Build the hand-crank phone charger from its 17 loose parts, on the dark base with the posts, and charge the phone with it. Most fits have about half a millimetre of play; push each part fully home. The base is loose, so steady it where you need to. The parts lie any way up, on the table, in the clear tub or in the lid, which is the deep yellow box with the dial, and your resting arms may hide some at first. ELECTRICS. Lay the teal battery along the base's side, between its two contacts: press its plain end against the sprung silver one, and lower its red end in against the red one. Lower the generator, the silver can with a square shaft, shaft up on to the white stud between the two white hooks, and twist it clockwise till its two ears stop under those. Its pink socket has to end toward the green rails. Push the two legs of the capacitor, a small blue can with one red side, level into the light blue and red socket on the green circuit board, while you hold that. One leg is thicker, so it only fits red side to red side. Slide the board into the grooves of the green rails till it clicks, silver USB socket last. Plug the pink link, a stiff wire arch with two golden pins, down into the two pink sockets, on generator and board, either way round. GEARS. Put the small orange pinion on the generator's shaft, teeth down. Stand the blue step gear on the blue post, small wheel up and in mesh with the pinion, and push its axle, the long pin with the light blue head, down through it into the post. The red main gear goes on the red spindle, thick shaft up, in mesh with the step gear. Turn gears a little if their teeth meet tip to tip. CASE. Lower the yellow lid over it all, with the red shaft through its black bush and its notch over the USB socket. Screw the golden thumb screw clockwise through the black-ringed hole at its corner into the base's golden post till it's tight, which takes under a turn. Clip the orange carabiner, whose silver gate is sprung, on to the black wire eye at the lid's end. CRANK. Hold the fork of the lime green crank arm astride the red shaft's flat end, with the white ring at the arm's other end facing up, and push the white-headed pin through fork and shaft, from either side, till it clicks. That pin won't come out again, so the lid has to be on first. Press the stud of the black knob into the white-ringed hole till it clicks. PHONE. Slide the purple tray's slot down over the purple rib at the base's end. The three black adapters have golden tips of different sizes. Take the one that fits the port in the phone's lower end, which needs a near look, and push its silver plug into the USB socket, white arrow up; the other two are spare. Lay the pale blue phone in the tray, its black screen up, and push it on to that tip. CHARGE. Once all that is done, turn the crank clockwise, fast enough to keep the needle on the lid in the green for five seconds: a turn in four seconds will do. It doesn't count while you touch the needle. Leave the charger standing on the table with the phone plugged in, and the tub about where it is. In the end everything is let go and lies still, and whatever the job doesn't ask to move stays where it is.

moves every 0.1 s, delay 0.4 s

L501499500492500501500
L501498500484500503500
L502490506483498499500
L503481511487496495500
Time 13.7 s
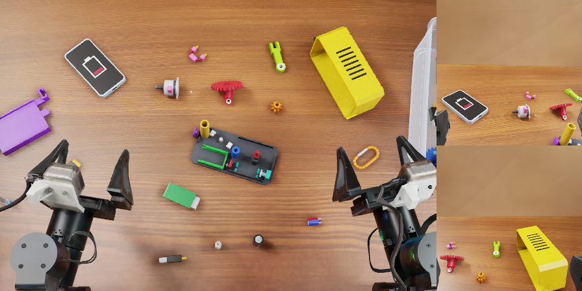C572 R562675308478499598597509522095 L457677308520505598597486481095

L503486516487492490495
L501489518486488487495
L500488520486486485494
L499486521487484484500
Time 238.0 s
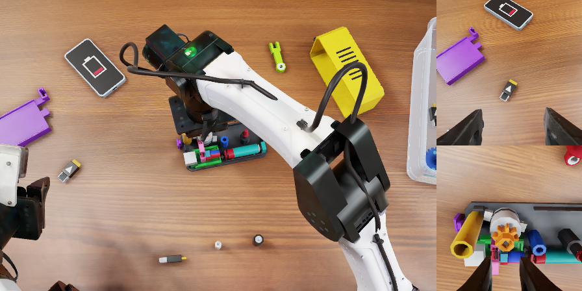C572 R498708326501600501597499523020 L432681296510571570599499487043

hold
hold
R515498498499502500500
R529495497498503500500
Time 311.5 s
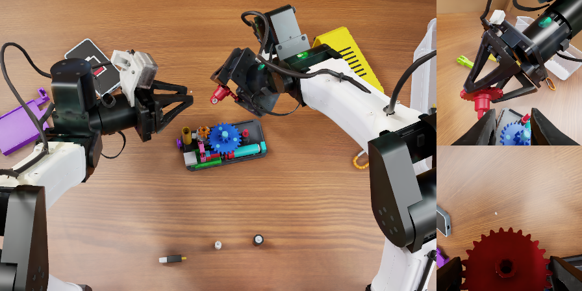C572 R507707345442578524566562458063 L492688334590524537544458421023

R494466484495508525490
R494468484495506522490
R494469487497505519490
R495471488498503516490
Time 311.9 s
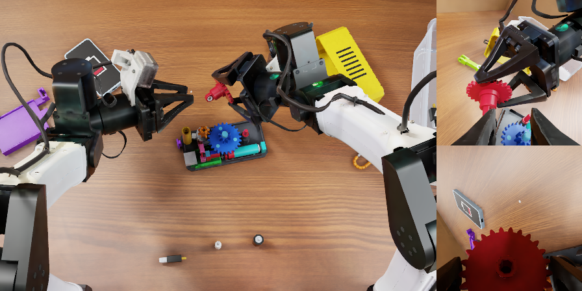C572 R506703344429562533543576450063 L492688334590524537544457421023

R496472487498503516490
R496471486499504518490
R496472484499504518490
R497476485498502513490
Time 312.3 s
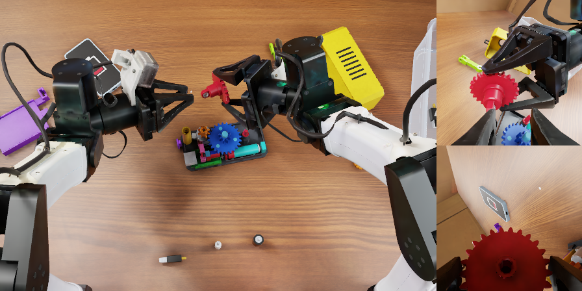C572 R504699343422549539523580445063 L492688335589524538545457421023

R498479487498500508490
R497478489501498506490
R497477490503497505490
R497478490504497505490
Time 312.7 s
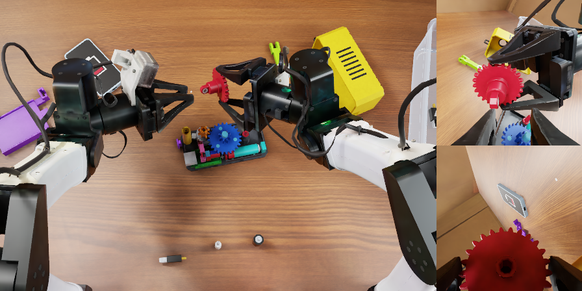C572 R504697342420539545507582443063 L492688335589524538545457421023

R497478490505497504490
R496480492504497504490
R496487494503497503490
R498495496
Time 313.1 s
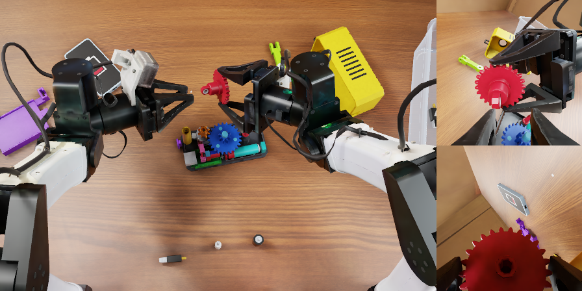C572 R505697341420538546504580439063 L492688335589524538545457421023

R499500497
hold
hold
hold
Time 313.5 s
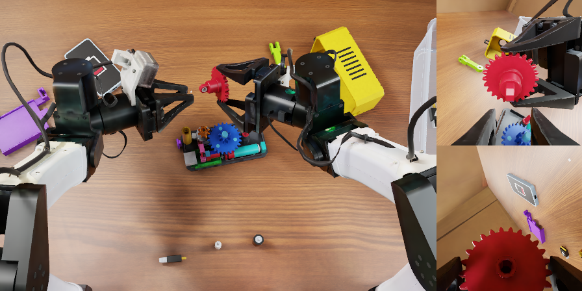C572 R504691340417534545502582443063 L492688335589524538545457421023

hold
L505502501
L509503503
L510505504498501500500
L507505505
L506502507
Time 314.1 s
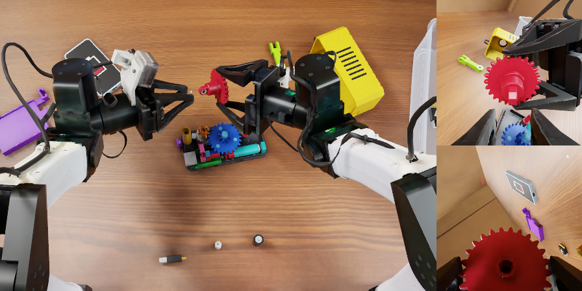C572 R504691339417534545502582443063 L493688335589524538545458421023

L506498509
L507497510
L507496511
L504495511
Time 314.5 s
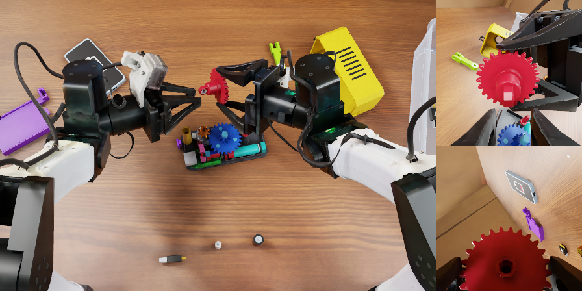C572 R504691339417533545502582443063 L496690334590525535543456421023

L502494510
L500493509
L500492509
L500492509
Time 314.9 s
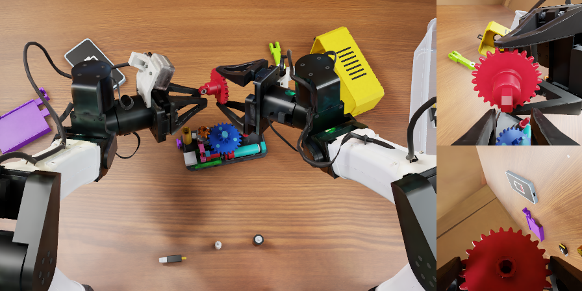C572 R504691339417533545502582443063 L498692334590525535543456421023

L500492508
L500495506
L500498503
L500499502
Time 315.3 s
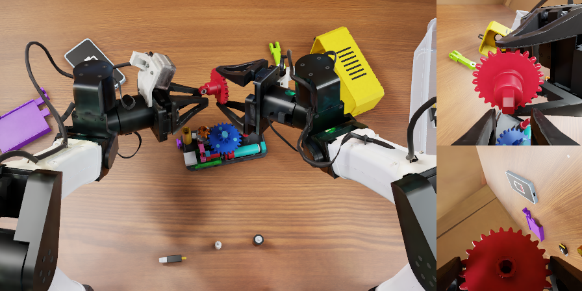C572 R504691339417533545502582443063 L498691335590525535543456421023

hold
hold
hold
hold
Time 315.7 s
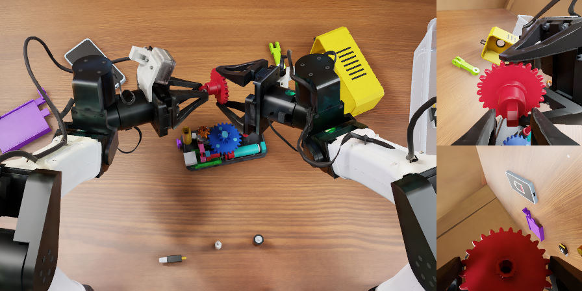C572 R504691339417533545502582443063 L498690337590524536544457421023

L500500500500500499476
L500500500500500499476
L499501500500500500493
L499501500500499500493
L499501500500499500493
hold
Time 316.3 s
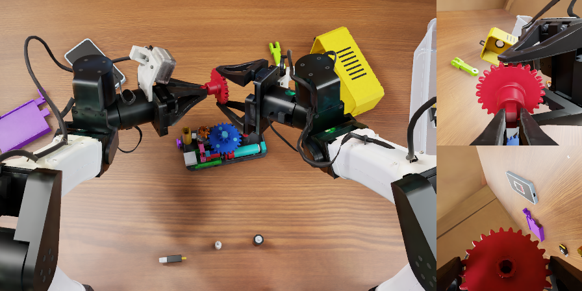C572 R504691339417533545502582443063 L499690337590524536543457421008

hold
hold
hold
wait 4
R500501499499500500514
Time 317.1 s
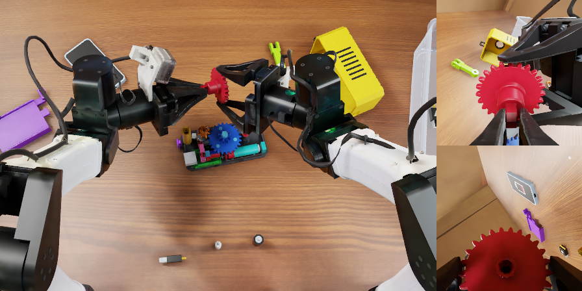C572 R504691340417533545502582443063 L499690337590523536543457420008

R500501499499500500512
R500501499499500500510
R501502500 L501498498
R501503500 L501498498
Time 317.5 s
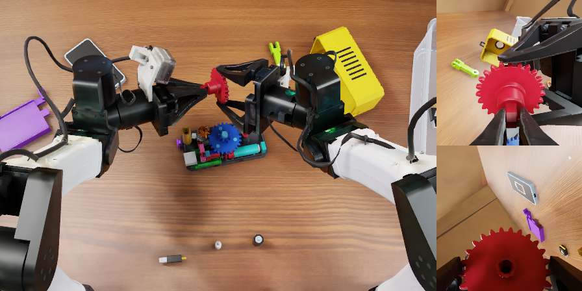C572 R504691339417533545502583444064 L499690337590523536543457420008

R501503500 L501498498
R501503500 L501498498
R501503500 L501498498
R509500498 L501498498
